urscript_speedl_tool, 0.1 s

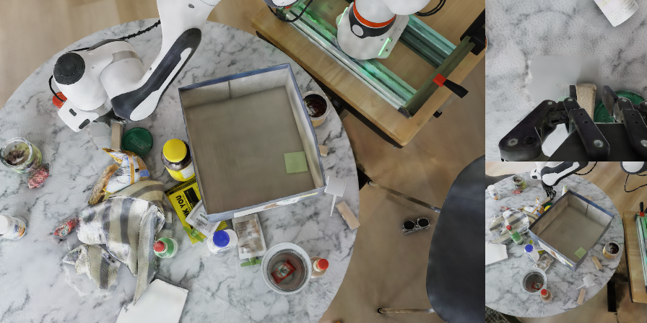R -346 1192 447, 1 100 5, 100 -1 1, 39. Camera 1223, 0 96 27, 100 0 0

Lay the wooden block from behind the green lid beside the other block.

speedl(in_tool([0.000, 0.000, 0.036, 0.00, 0.00, 0.00]), a=5)
rq_move(156)
